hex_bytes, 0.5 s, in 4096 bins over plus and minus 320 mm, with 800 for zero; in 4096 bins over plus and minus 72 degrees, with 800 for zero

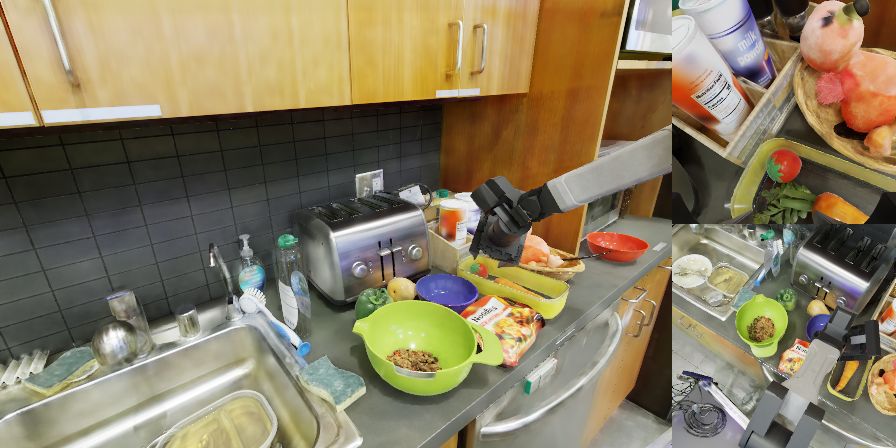R 341 376 708, 19 60 78, 88 25 -41, 52. Camera 469, -2 34 94, 100 7 0

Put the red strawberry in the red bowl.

83B7D88C17CA80D81745F
